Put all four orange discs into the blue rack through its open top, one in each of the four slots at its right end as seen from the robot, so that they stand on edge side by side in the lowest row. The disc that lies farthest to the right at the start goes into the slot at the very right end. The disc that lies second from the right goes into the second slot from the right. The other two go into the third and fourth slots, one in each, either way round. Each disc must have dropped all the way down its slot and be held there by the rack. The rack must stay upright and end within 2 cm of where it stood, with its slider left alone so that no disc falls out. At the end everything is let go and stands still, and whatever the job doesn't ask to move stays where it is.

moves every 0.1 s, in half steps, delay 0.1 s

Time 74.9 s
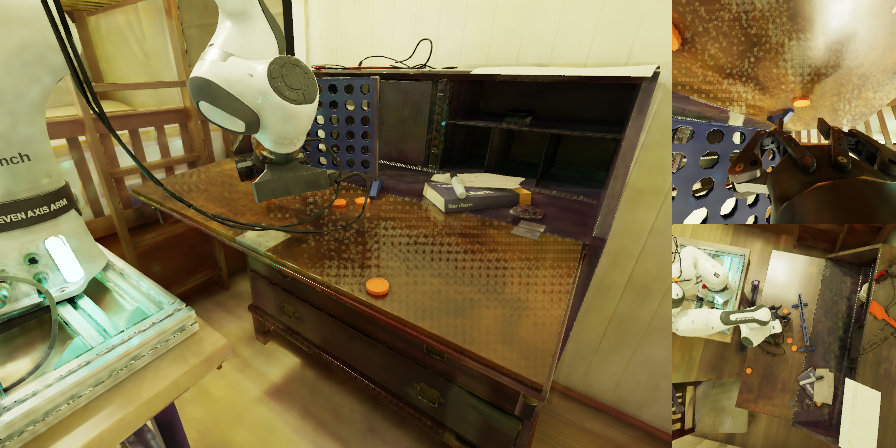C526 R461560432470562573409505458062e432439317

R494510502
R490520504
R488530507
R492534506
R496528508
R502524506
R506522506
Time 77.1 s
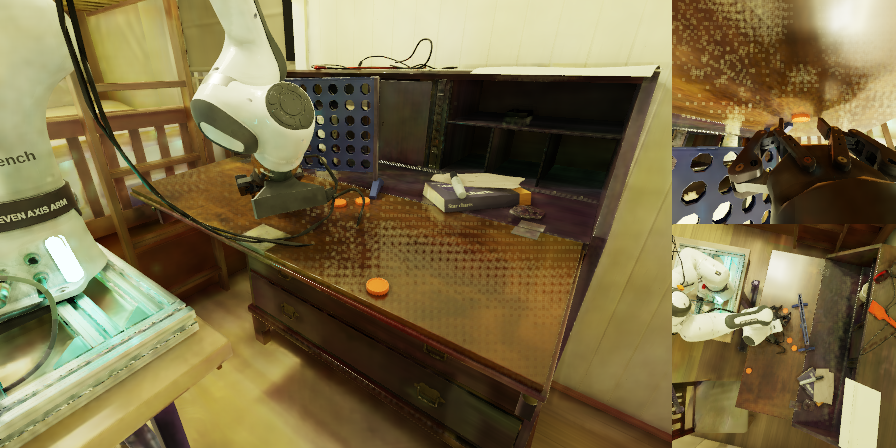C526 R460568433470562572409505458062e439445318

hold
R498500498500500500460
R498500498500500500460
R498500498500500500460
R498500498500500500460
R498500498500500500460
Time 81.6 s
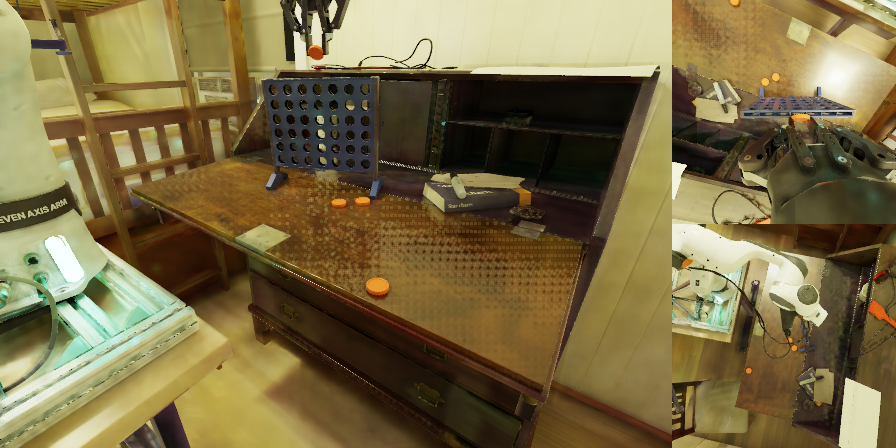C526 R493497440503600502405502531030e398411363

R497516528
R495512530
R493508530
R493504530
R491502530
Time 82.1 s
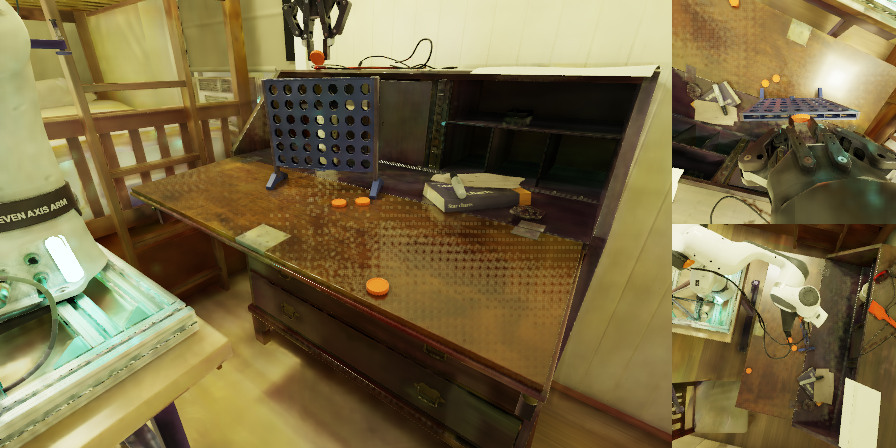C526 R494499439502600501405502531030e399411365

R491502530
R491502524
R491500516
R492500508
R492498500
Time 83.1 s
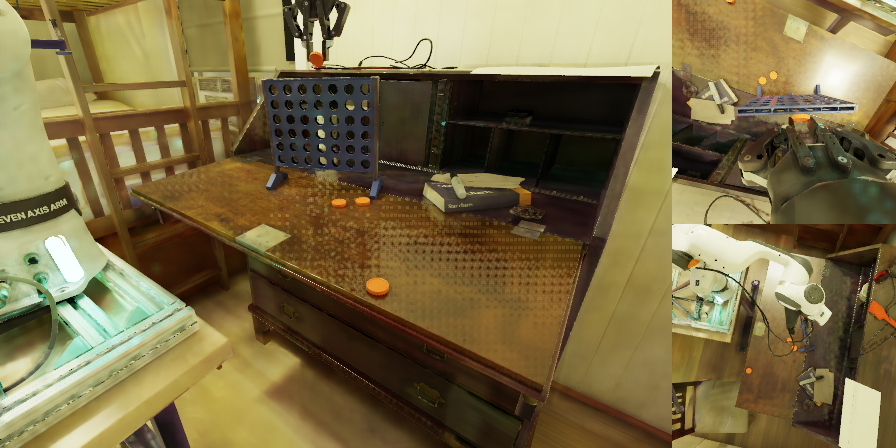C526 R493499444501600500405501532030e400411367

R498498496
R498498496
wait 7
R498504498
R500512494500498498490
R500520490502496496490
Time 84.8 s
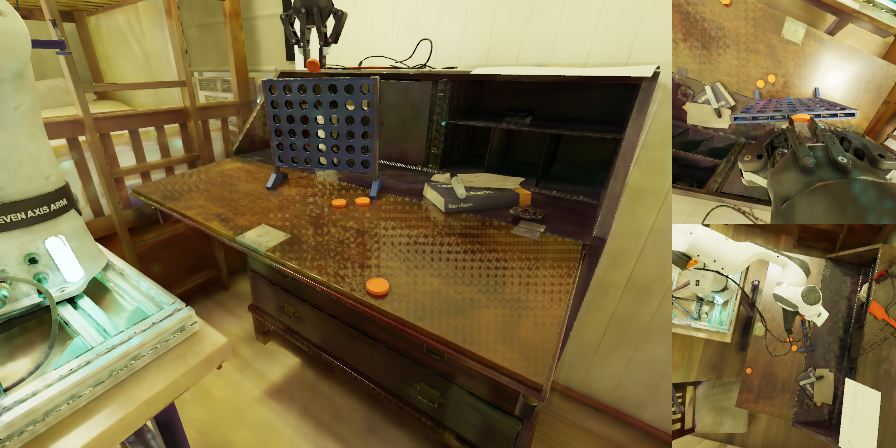C526 R491503441500600500406500533030e399411366

R510518496502494494490
R510516496500494496490
R510516498498494496490
R512512499488494499490
R514510501476496503490
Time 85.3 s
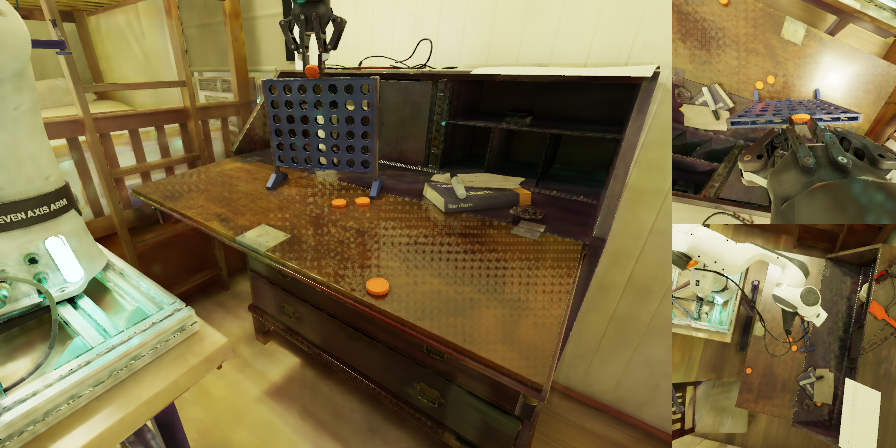C526 R491506441499600500406499533030e400411367

R516510501464496506490
R520508505456498508490
R525510511454500508490
R527510515452500508490
R529508515454500508490
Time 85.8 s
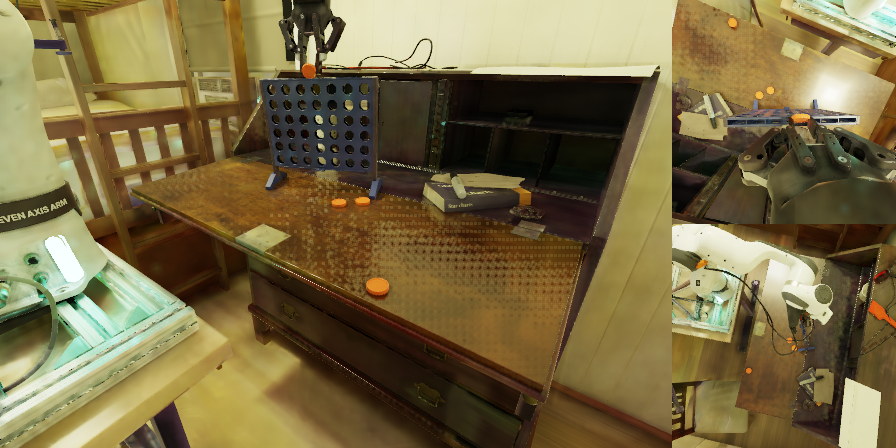C526 R489506440494599486405499531030e403413372

R529506513456500508490
R529506511466502504490
R528506509478502501490
R526506507486502497490
R524504503490500496490
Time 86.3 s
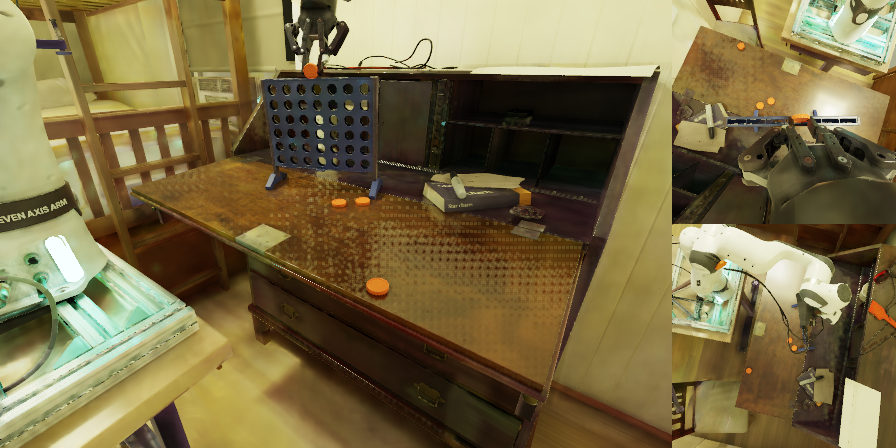C526 R490506441488593467405499531030e410417385

R520502501492500496490
R520502501492500496490
R518504501494500496490
R514504503
R508502502
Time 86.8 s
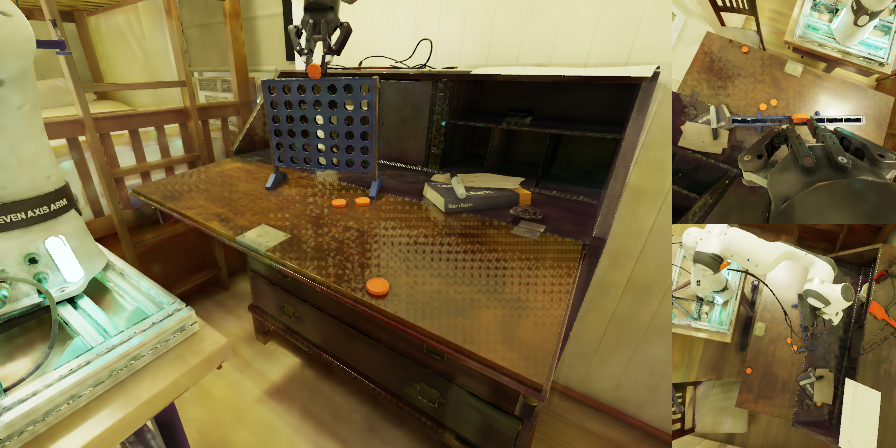C526 R492507441489592463405501531030e411419388

R504500500
hold
hold
hold
hold
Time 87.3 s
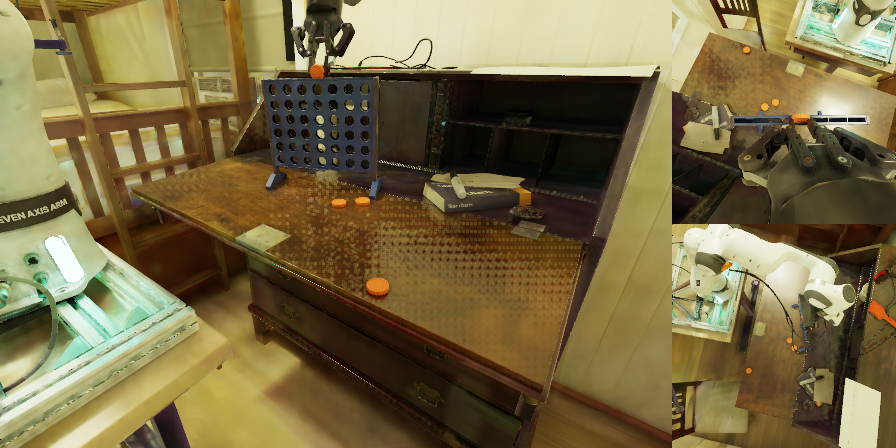C526 R493507441489592462405502531030e412419389

hold
hold
hold
hold
hold
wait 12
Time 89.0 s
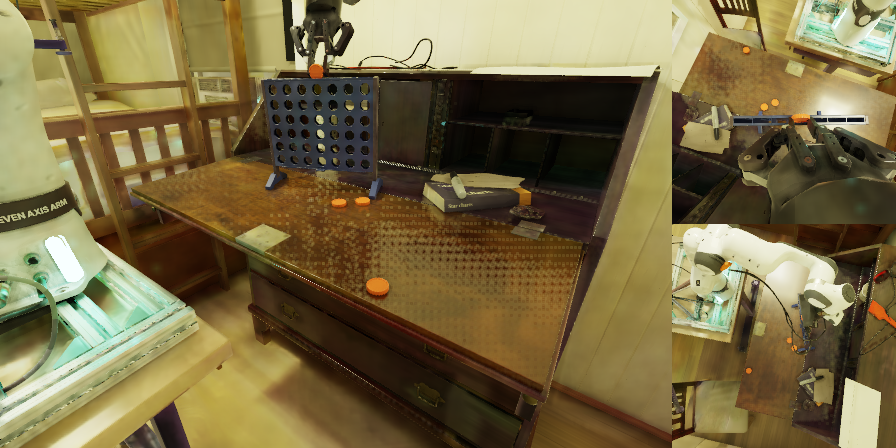C526 R492507441489592462405501531030e412419388

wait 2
R502498502500500500519
R502498502500500500519
R502482494502500498519
R499466486506500498512
R502462460520500493500
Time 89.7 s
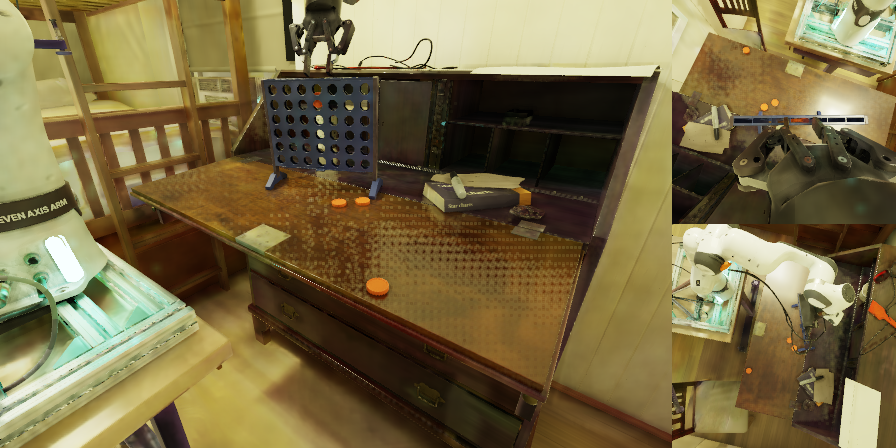C526 R492506441489592462405501531046e412419388

R505464434534500488500
R508492412543500486500
R506518400549500486500
R502548406551498486500
R499570422553498486500
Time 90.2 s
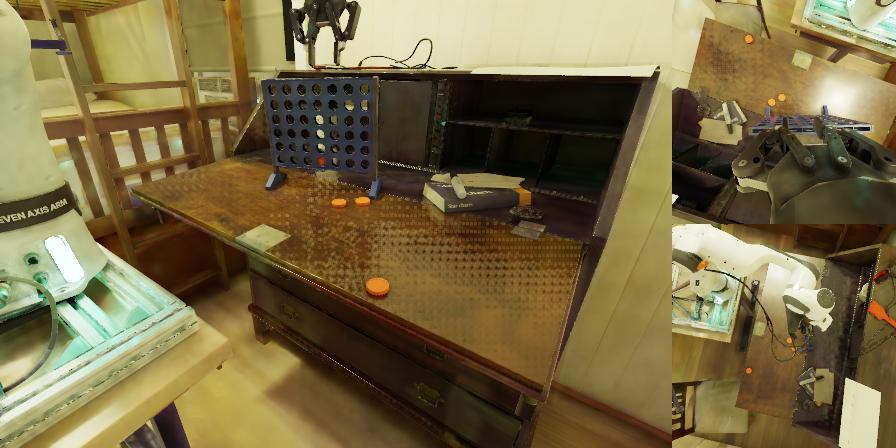C526 R497503431498598482406504533049e404413372

R495586442554496488500
R498590456554498488500
R503592468553498486500
R507592474553498486500
R511592477553498484500
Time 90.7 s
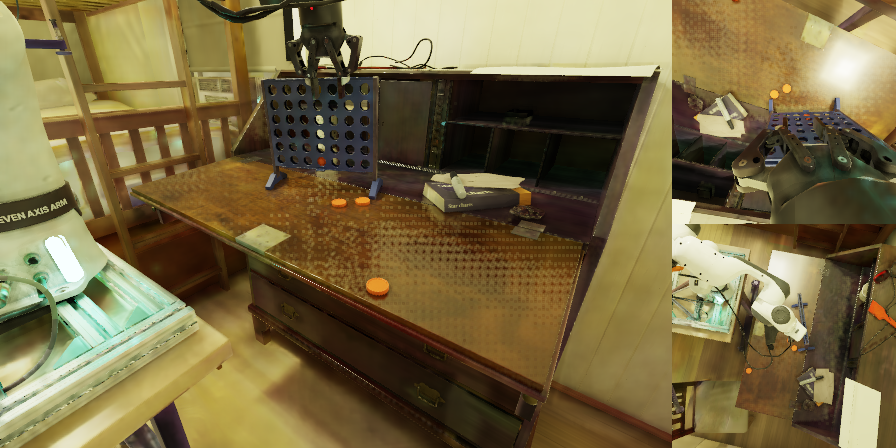C526 R499518422508599515406503533049e396411356

R513592481551498484500
R515586487547498484500
R516564489533498487500
R520558491525498487500
R526544495519498487500
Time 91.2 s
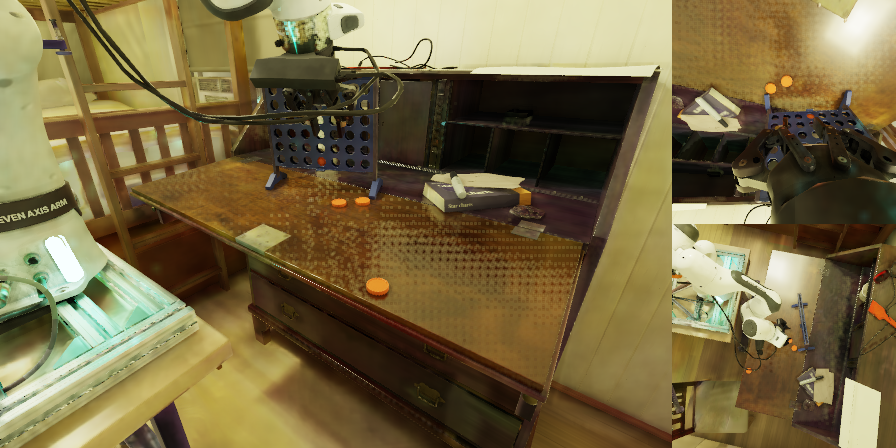C526 R498533419516588545406500534049e400412353

R528550497521498487500
R532544495517500485500
R540550494521500483500
R544536500517498483500
R550538500519498481500
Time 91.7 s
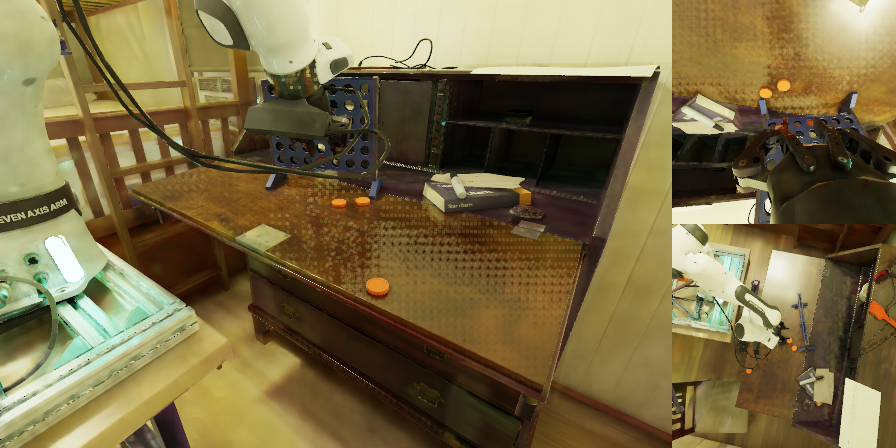C526 R497543418519580557406498535049e405412358

R554536502519498481500
R552536502519498481500
R552534496515498481500
R552528492511498483500
R550520494509498484500
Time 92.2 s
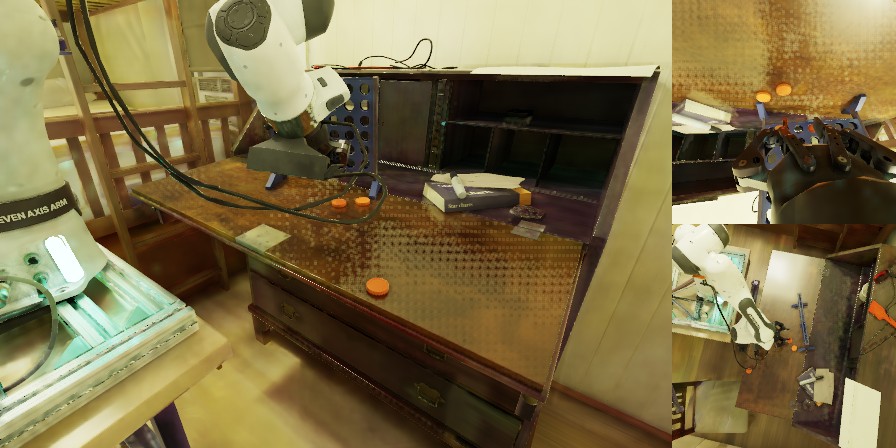C526 R497551419523569569406497535049e410415375

R548516498507498486500e535528561
R546514500507498486500
R544512502509500486500
R542512500509500486500
R542510500507500486500
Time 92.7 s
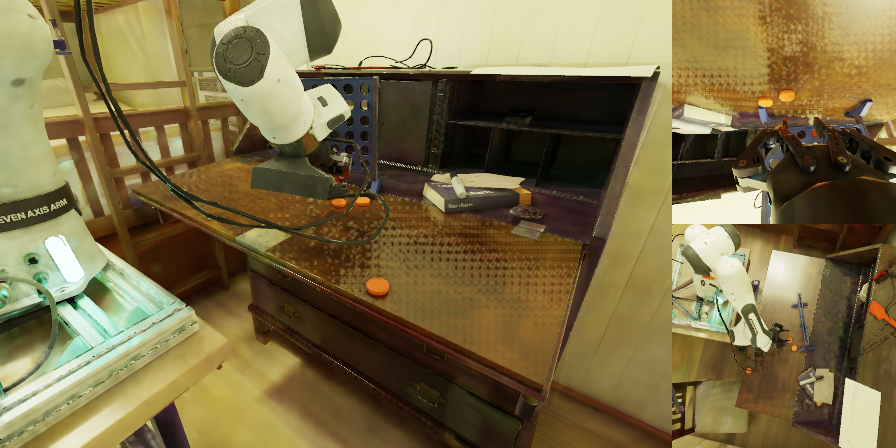C526 R498555419525565572406498535049e413418383

R540506498505498488500
R538502500504498490500
R538498500502498490500
R540494502502500490500
R540492502501500488500
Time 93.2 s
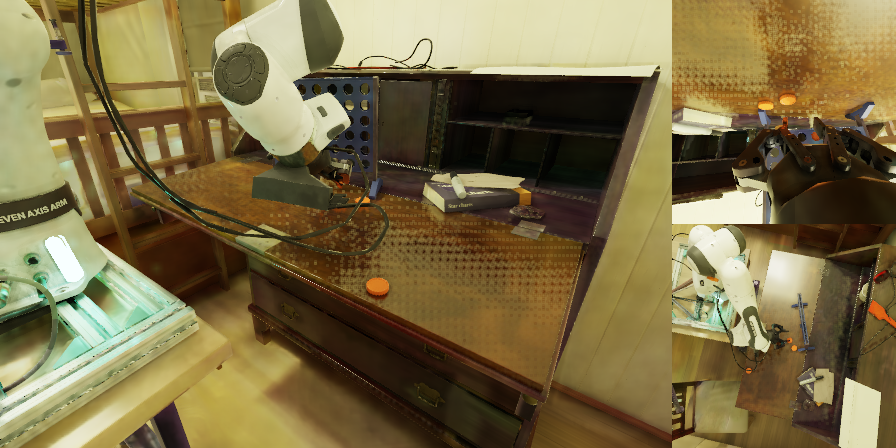C526 R499557418526562574406498535049e416420386

R534494500500500490500
R522500499500500494500
R510502500
hold
hold
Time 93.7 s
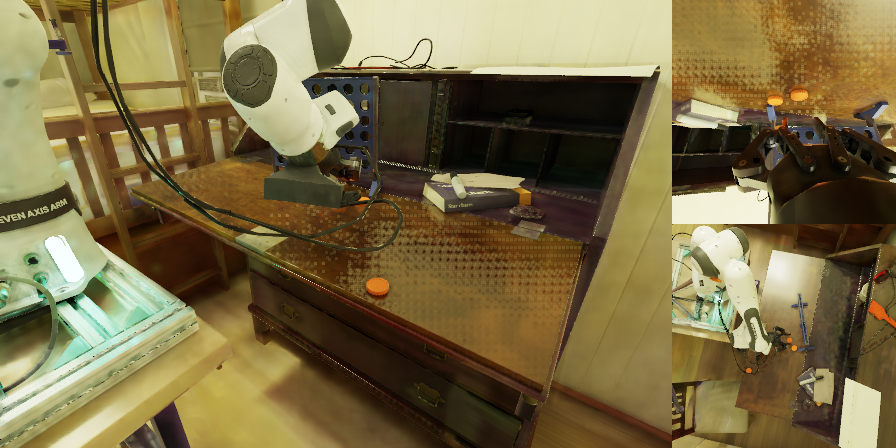C526 R503556419529560574406502535049e417421388

hold
R498496500
R498496500
R498496500
R498496500
R498496500
R498496500
R498496500
R498496500
R498496500
R498496500
R498496500
R498498500
hold
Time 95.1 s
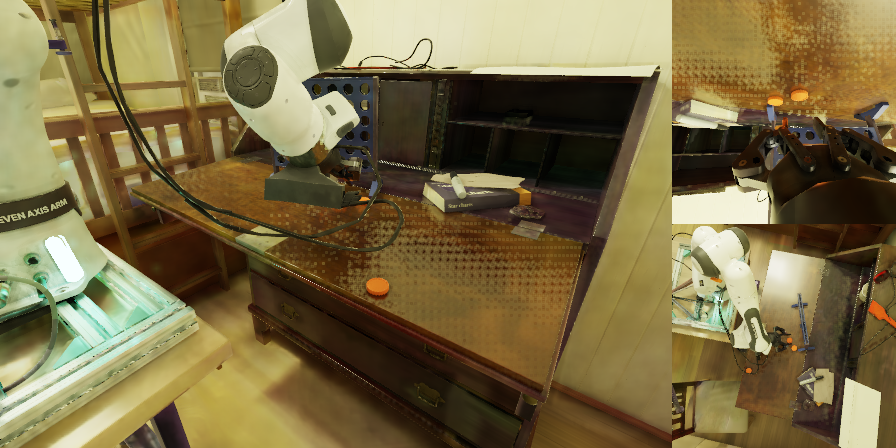C526 R504556419529560574406502535049e417421389

R496500498
R496500498
R496500496
R498500498
hold
hold
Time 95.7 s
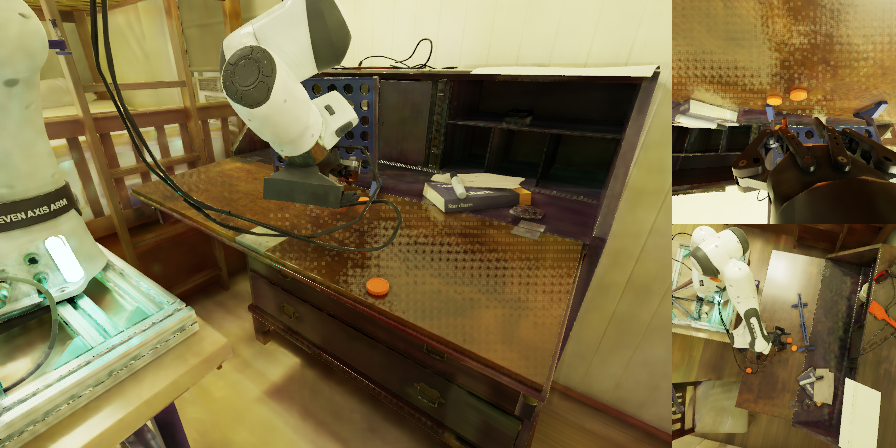C526 R503556419529560575406502535049e417421388

hold
R500514496
R500528496
R500540496
R502548496
R502546500
R502546502
R504542504
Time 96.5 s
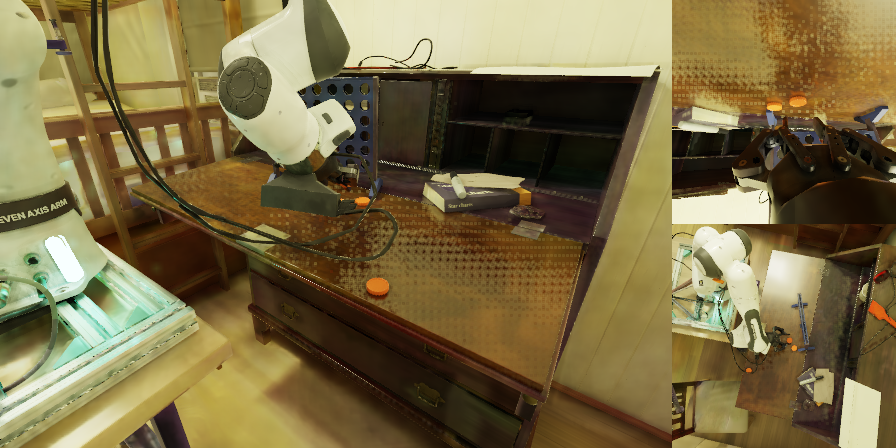C526 R502559418530560574407501536049e419423390

R506540504
R508538504e524540553
R510538506e522542555
R512534505
R512532505
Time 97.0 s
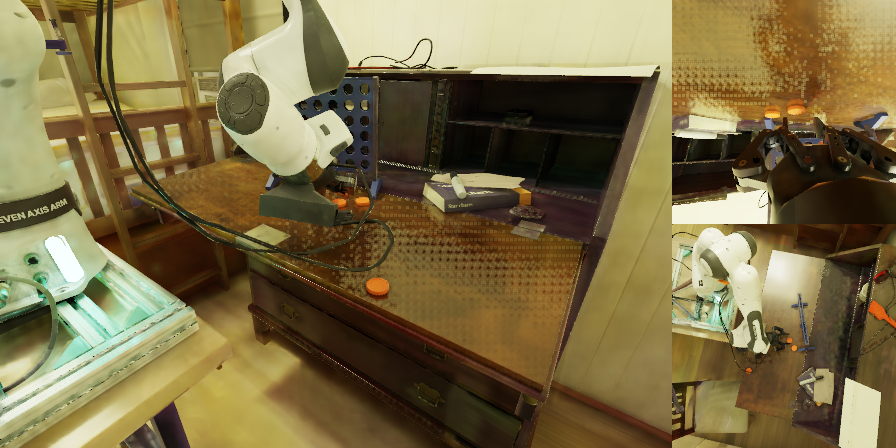C526 R501563417530560574407501536049e421425394

R512528505496494498500
R512524507498494498500
R512520507
R510518508
R510518508
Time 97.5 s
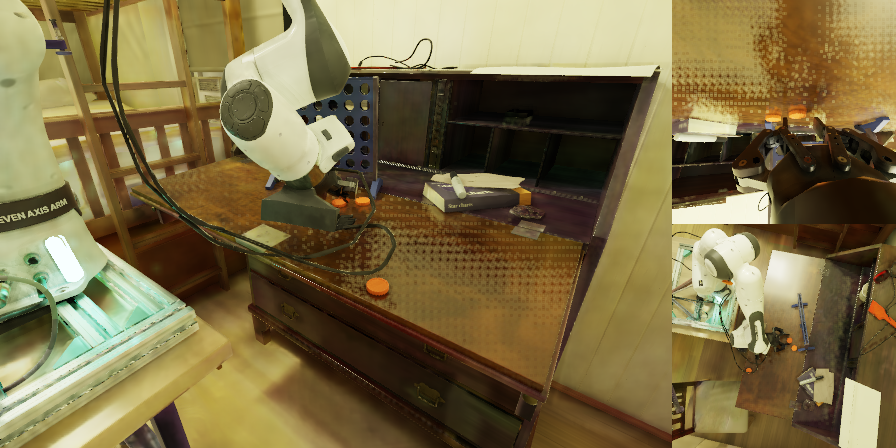C526 R502565417529560574407501536049e422427397

R508516508
R508516506
R506514504
R504510502
R502504500
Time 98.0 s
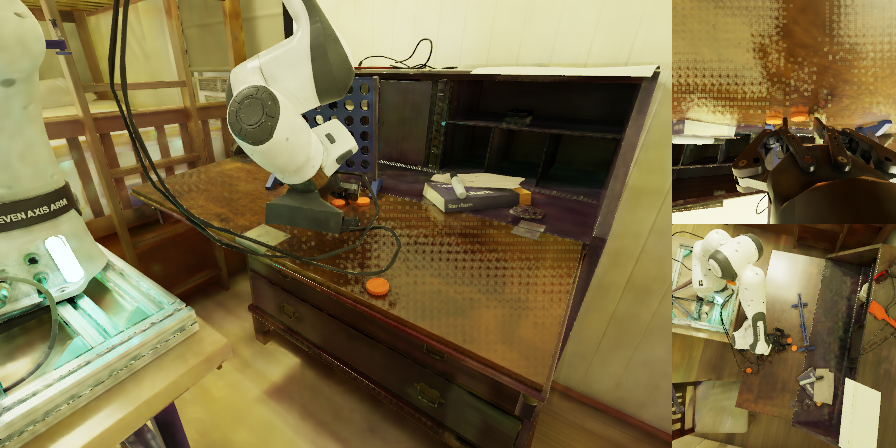C526 R503567418528561574406502534049e423430400

hold
R500494500
R500492500
R500492500
R498492500
R498492500
R498492502
R498494502
R496494502
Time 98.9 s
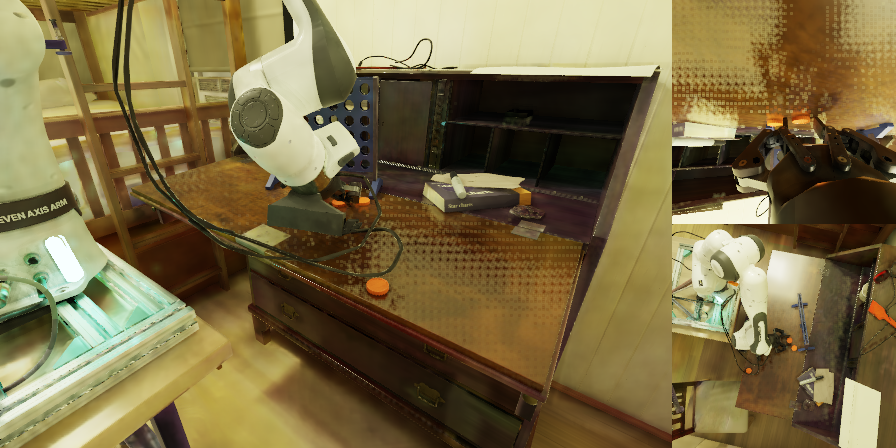C526 R504568418528561574406502534049e424431401

R496496500
R496500500
R494502498
R494502498
R494502498
R496502498
